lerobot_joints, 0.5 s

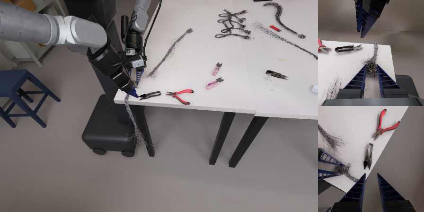R joints 18 -86 39 -139 -9 39 -42, 161 -299 53, 37 17 -92, 48 -87 3, 35. L joints -38 20 -94 -93 -9 19 49, 117 -194 11, 4 -85 -53, -100 -6 0, 33. Camera 365 -774 552, -15 63 -76, 99 12 -10
{"right_j1.pos": 18.5, "right_j2.pos": -86.3, "right_j3.pos": 38.9, "right_j4.pos": -138.5, "right_j5.pos": -9.2, "right_j6.pos": 39.2, "right_j7.pos": -42.4, "right_grip.pos": 34, "left_j1.pos": -38.1, "left_j2.pos": 20.3, "left_j3.pos": -94.0, "left_j4.pos": -93.2, "left_j5.pos": -9.3, "left_j6.pos": 19.2, "left_j7.pos": 49.4, "left_grip.pos": 32}

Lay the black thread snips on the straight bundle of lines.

{"right_j1.pos": 14.5, "right_j2.pos": -79.3, "right_j3.pos": 38.9, "right_j4.pos": -139.2, "right_j5.pos": -11.8, "right_j6.pos": 47.2, "right_j7.pos": -40.4, "right_grip.pos": 35, "left_j1.pos": -37.8, "left_j2.pos": 19.7, "left_j3.pos": -93.9, "left_j4.pos": -92.3, "left_j5.pos": -9.6, "left_j6.pos": 18.7, "left_j7.pos": 49.5, "left_grip.pos": 27}
